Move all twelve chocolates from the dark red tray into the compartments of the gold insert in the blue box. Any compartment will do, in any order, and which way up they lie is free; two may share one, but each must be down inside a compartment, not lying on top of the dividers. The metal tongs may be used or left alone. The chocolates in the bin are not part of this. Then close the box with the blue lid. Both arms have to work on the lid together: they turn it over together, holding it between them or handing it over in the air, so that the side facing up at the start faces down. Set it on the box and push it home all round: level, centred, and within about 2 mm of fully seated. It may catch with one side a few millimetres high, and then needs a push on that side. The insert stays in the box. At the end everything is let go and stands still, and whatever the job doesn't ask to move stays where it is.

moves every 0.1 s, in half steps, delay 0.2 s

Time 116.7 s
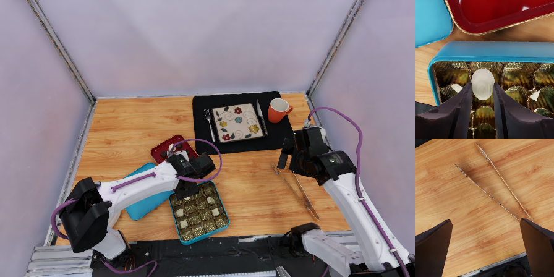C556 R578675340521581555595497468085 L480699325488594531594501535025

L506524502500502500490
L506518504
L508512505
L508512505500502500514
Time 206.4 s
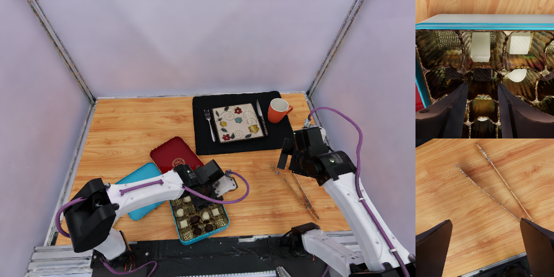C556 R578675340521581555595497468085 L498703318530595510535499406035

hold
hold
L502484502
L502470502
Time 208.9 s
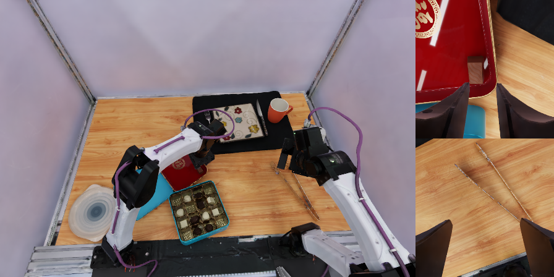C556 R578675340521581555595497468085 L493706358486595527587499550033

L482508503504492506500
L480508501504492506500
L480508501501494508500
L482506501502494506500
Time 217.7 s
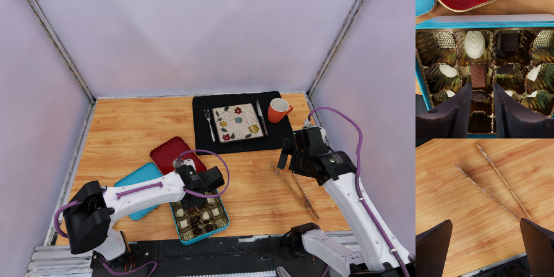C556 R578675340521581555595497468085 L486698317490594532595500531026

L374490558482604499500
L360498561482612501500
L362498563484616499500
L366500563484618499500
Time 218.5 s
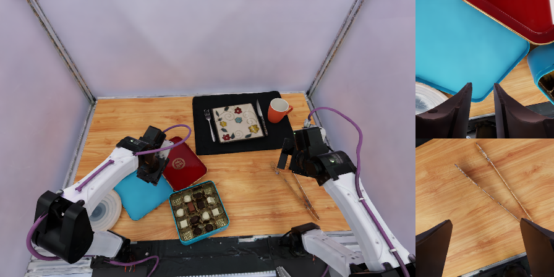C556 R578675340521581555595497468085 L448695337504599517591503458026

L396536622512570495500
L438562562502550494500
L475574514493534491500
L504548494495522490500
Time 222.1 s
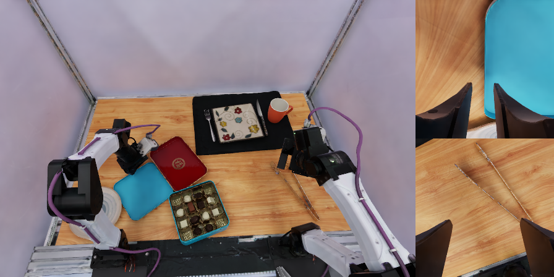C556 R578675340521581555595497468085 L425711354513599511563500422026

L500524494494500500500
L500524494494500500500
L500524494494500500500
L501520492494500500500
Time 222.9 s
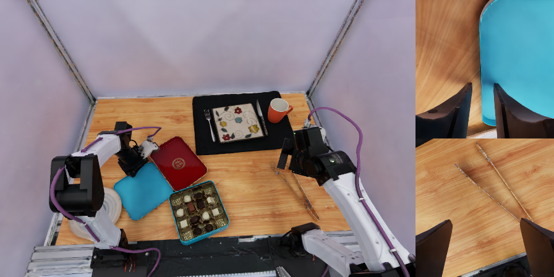C556 R578675340521581555595497468085 L425714353513599508563498422026

hold
L500498500500500500474
L500498500500500500474
L500500500500500500485
hold
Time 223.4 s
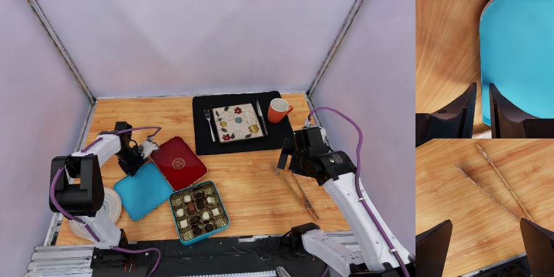C556 R578675340521581555595497468085 L425714353513599508563498422009

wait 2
L496498498500500498499
L490496497502500496499
L488488499509500489499
L486482501513500481499
L488474505520502477499
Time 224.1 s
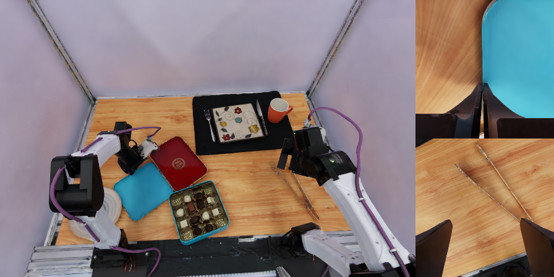C556 R578675340521581555595497468085 L424714353514599508563498422002

L493466510522504473499
L507464522524506473499
L516462533524506473499
L527460546524506475499
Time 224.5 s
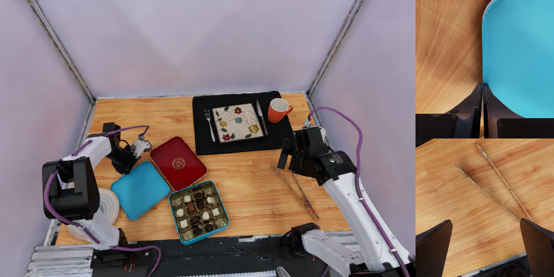C556 R578675340521581555595497468085 L420712353523596515565496424002

L536456558526506474499
L534434558524506477499
L527416552521504483499
L520382537517504487499
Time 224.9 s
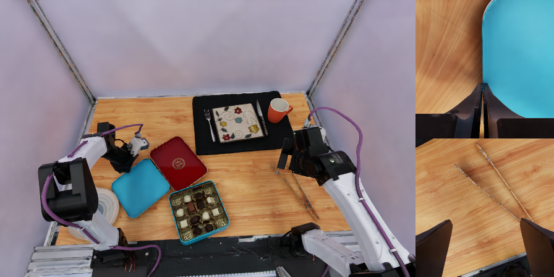C556 R578675340521581555595497468085 L422710356531593519564495423002

L521356519511502489499
R472488504516488505500 L533328516515500481499
R441474510532476508500 L545310517524500473499
R399456517553460515491 L563312518531498462499
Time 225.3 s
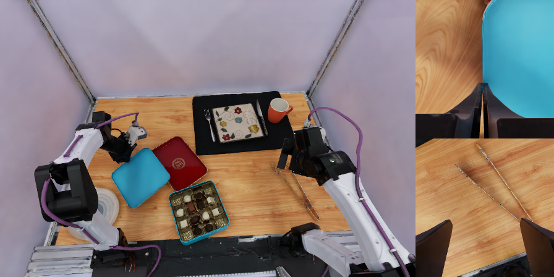C556 R578675340521581555595498468085 L422698362534591525563498422002

R372440528571450521491 L577320519535496454499
R359432537581448525487 L594334530542494443499
R355424545586448528493 L604340541550492435499
R353414549588450528490 L617356556561492426499
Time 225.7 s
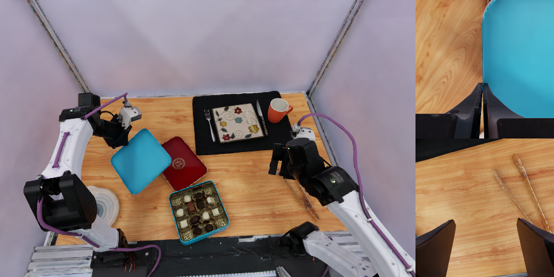C556 R562670340499566575599509493076 L427674367544581538564502423002

R350404550592448530494 L628370568571494420499
R349388548596446534490 L634388573575496419499
R347376542600444537493 L631386587582496417499
R337366534602438539490 L620374590585494421499
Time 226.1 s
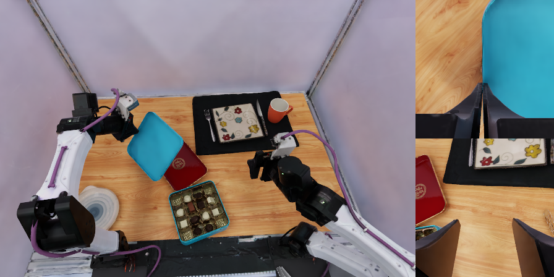C556 R540665344469535588595517527065 L440662372560555558570499429002

R328364525604430539494 L619366588591492422499
R345370512598434536493 L610366571585494427499
R364372499592438536500 L596372560579494433499
R409382486576452531500 L571390545564494446499
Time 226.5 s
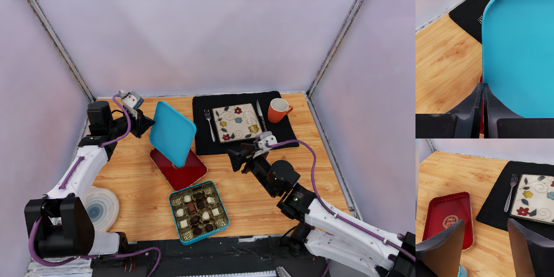C556 R520657352446501584584513553054 L452659381567525570573496432002

R453398477556468526500 L546402527551494459499
R490400471543482523500 L523406512542496471499
R501420478531490518500 L506410502533496482499
R503448484521494511500 L502430500525496488499
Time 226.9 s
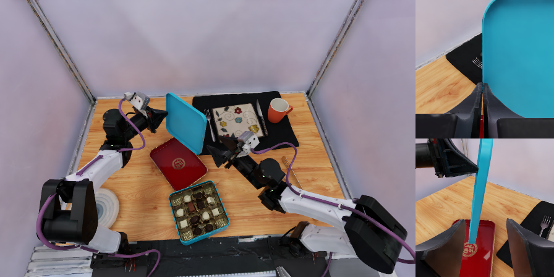C556 R504651353431478569570505572052 L462654387568499573573494432002

R503464490516496507500 L502450498517498491499
R503474492510496505500 L502456498514498493499
R502486496506498502500 L502462496512498495499
R502494498 L502470496510498497499
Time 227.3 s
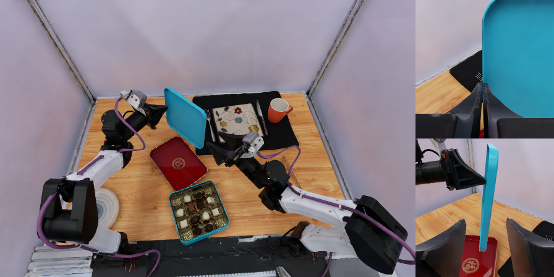C556 R504644351430467564567502574051 L462649388567490573573496432002

L504478496508500497499
R500506502 L502484496
R500506502 L502488496
R500506502 L500494496
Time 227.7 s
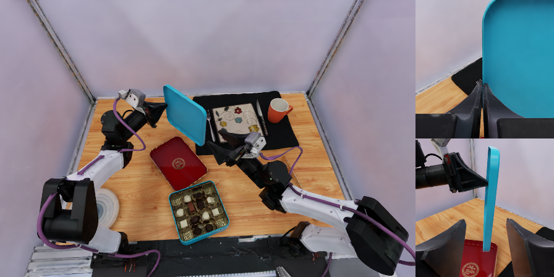C556 R505642351430465562566500575051 L462646388566486573574497433002

R500506502
R500506502
R500506502 L500504500
R500506502 L500506500
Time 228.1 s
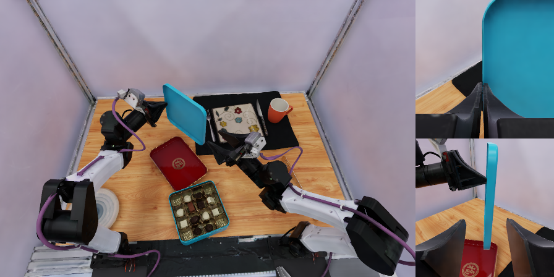C556 R505642351430465562566500575051 L462644387566484573574498433002

R500506502 L500508500
R500506502 L500508500
R500506502 L500508500
R500506502 L500506500
R500504500 L500506500
L500506502
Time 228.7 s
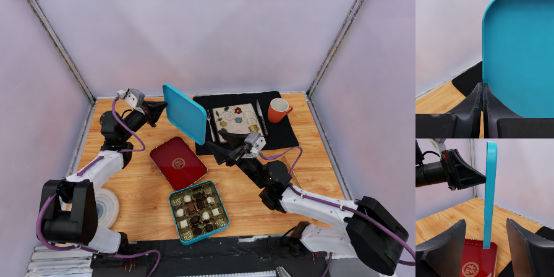C556 R505642351430465562566500575051 L462644387566484573574498433002

L500506502
L500504502
L500504502
L500504500
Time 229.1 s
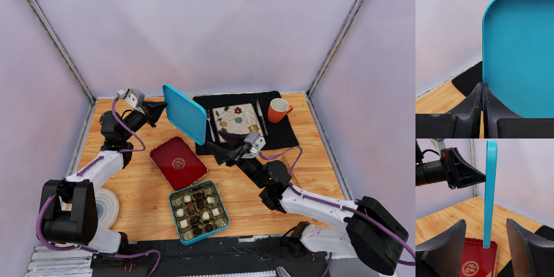C556 R504643351430466562566500575051 L462644387566484573574498433002

hold
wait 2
R493496518498508504492
R488492535498516506492
R473492548495518508487
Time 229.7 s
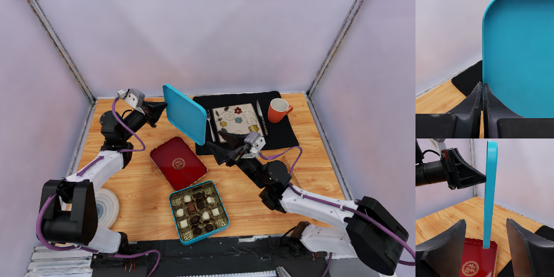C556 R505642351430466563566501575050 L462644387566484573574498433002

R459484551497516508492
R451472541501510508489
R450468531505506508493
R467470518507504509495
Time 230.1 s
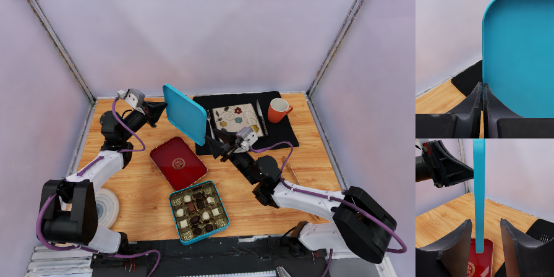C556 R501646358434470569572504570036 L462645387567485573574498432002

R479474509508502507500
R490476501506502506500
R492472499508500507500
R492472499508500507500
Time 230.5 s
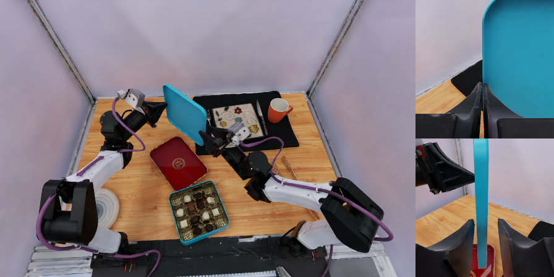C556 R497645361436470571573504568031 L462645387567485573574498432002

R490472497508500507500
R492476497506500506500
R494486498
hold
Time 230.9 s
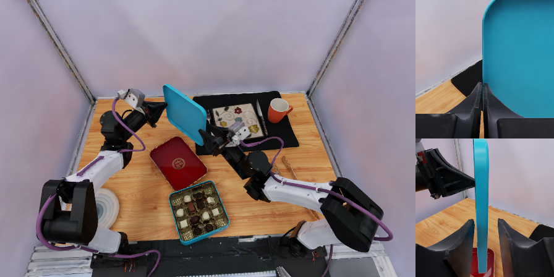C556 R496643361437467570573505568031 L462645387567485573574498432002

hold
R500504502
hold
hold
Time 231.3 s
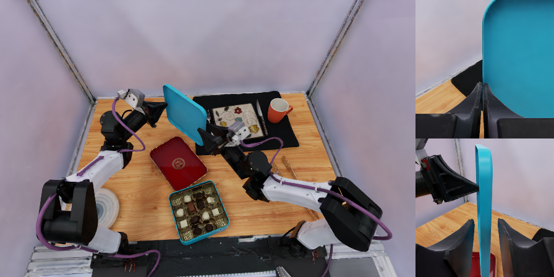C556 R496642361437465570573505568031 L462645387567485573574498432002

hold
hold
R500500500500500498470
R500500500500500498470
R500500500500500498482
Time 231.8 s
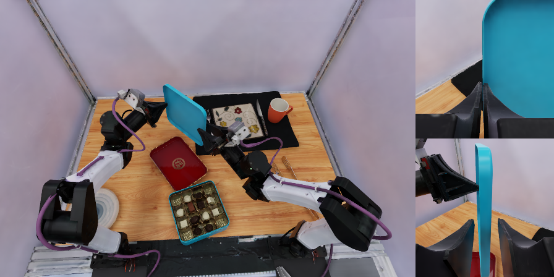C556 R496642361437466570573505568025 L462645387567485573574498432002

R500500500500500498489
R500500500500500500489
R500502500500500498489
L500500502500500500523
L500500502500500500523
L500500502500500500520
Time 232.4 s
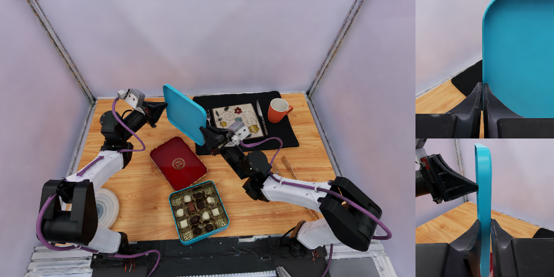C556 R496642361437466570573505568012 L462645387567485573574498432003

R500494500
R502492500
R502492500
R502492500
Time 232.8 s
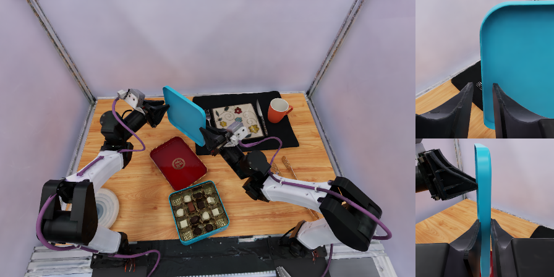C556 R496643361437467570574504568012 L462645387567485573574498432024

R502492500 L490514469494508504500
R502492498 L480530437486518505500
R507528492504508474490 L455564397469514508500
R511562485508516444490 L428584371455506509500
R517578453515520421490 L446590342451504515500
R521586423520520407490 L473594326449508519500
R526590402525520399490 L498598313448514523500
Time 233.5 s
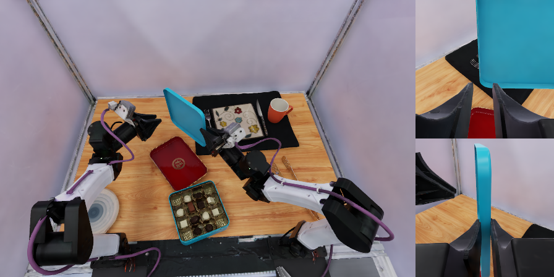C556 R496645360436472571576494565012 L454652374568496573573491432024

R529588398529520396490 L508604308446518523500
R531592398531522392490 L506606308446518525500
R533598400533522390490 L507610306444518524500
R531606398533520388490 L507590324458516525500
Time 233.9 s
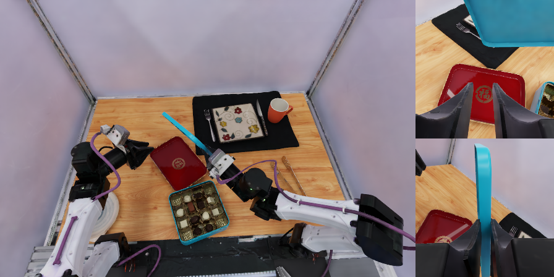C556 R496650343431487571568457559012 L451658348570514571572490431024

R533610400535518386490 L504564340472514524500
R531612398537516386490 L499528386489510521500
R529608398539512386490 L495498424503506518500
R505590394536506408490 L501488456505506512500
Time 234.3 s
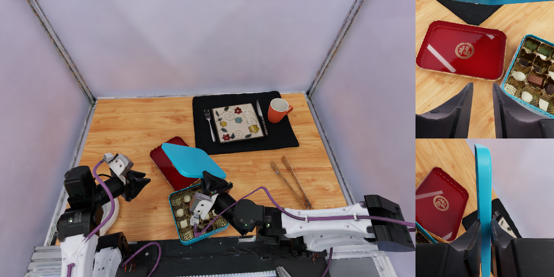C556 R495660323430506571541422548012 L451667325568532566571493430024

R483564391533500430490 L508490472504508506500
R483562415525500454490 L511492481500508500500
R488570439518502467490 L509492487498506498500
R511576479514506475490 L509488489500506498500
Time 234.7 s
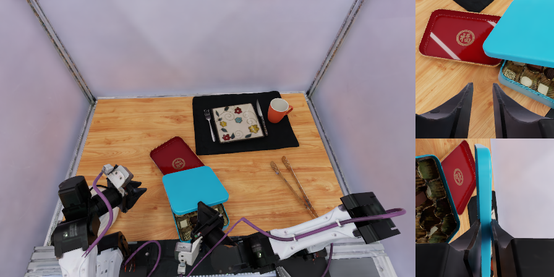C556 R491671302432524569503406535012 L449667320565536567572499431024

R524570502514510477490 L509488489500506498500
R527546510511510485490 L509488491500506498500
R529532510509510489490 L506492494
R529526510509508491490 L504496496
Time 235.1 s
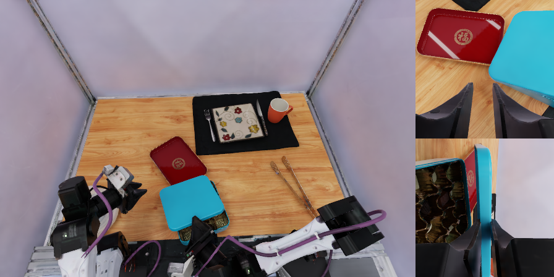C556 R488680296433528569492405531012 L450667318566536566571499430024

R527524510507508490490
R527524510509506491490
R527524510509506491490
R524522508507506490490
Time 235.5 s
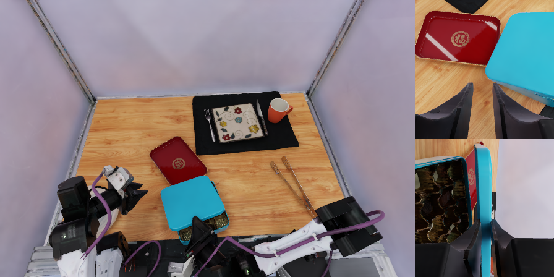C556 R489681296434528570492405530012 L450666318567536565570499428024

R514512505504504494490
R506504502
R504502502
hold
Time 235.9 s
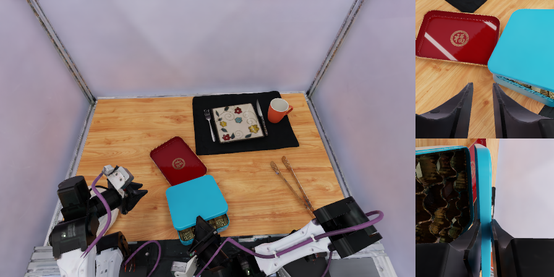C556 R491683297436528572490405528012 L450666318568536564570498428024

hold
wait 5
R494498496501500510490
R491496491503502520490
R491504489505502520490
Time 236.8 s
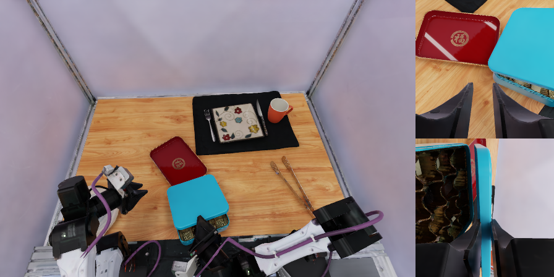C556 R492684298437528572489404527012 L450666318568536564570498428024

R491506487507502520490
R499518490509500509490
R505530492512498499490
R502520494508498497490
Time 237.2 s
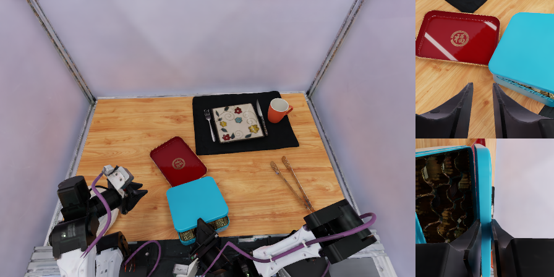C556 R492687296436523573493403525012 L450666318568536564570498428024

R498506498
R496494500
R496494500
R496494500
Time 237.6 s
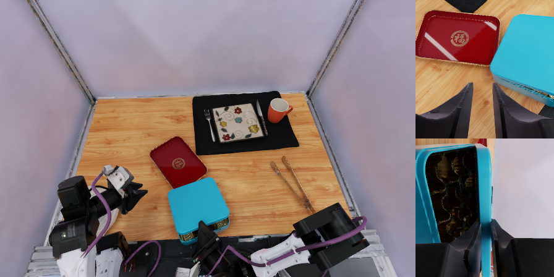C556 R493691296436522573491403521012 L450666318568536564570498428024

R496494500
R496494500
R498496500
hold
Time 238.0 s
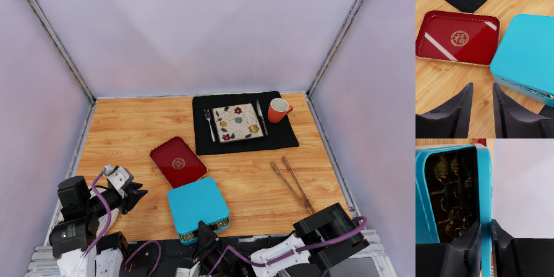C556 R493691295436521573491403521012 L450666318568536564570498428024

hold
hold
hold
R502504496502502502490
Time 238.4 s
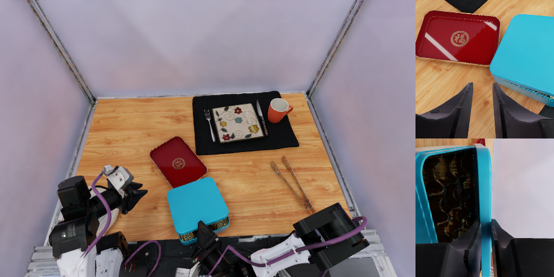C556 R492690295435521573492402521012 L450666318568536565570498428024

R505506492
R505510488502504504490
R505510484502502504490
R505512486504502506490
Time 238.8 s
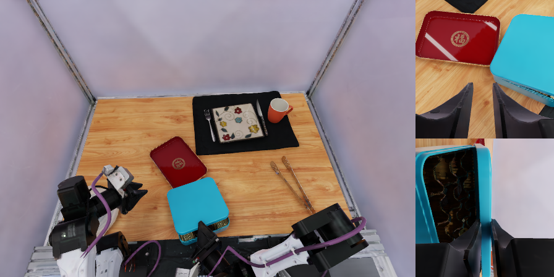C556 R493690295436520574492402520012 L450666318568536565570498428024

R503512488504502506490
R503512490504502506490
R503512490504500506490
R503514490504500506490
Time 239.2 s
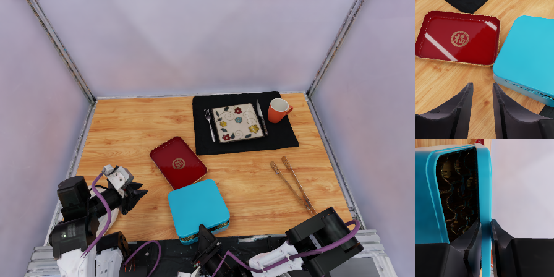C556 R493692293436517575494402517012 L450666318568536565570498428024

R503516490504498506490
R501518492504498504490
R501516492504498504490
R501518492506498502490
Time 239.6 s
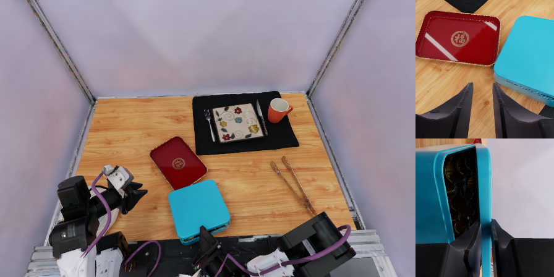C556 R494694292436513576496401514012 L450666318567536565570498428024

R501518492
R501516492504498500490
R501516492504498498490
R500512494
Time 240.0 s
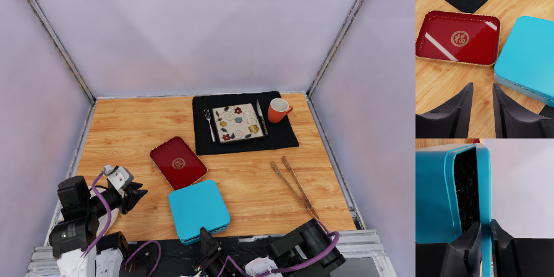C556 R494696292436510576497401510012 L450666318567536565570498428024

R500510494
R500508496
R500508496
R500508496
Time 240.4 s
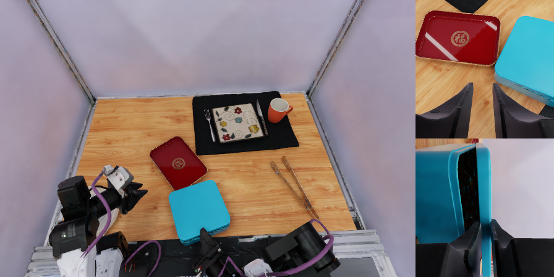C556 R494697292437509577498400509012 L450666318567536565570498428024

R500508496
R500508496
R498508496
R498508498
R498506498
R498506498
R498504498
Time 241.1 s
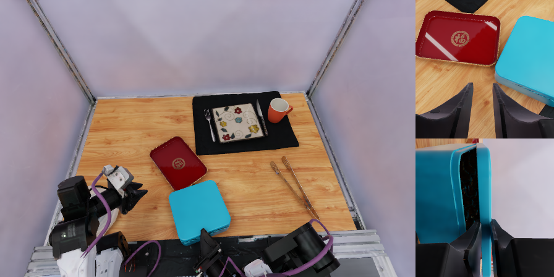C556 R494697291436509577497400509012 L450666318567536565570498428024

R498504498
R498504498
R498504498
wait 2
R498502498500498500514
R498502500500498500509
R498500500500498500508
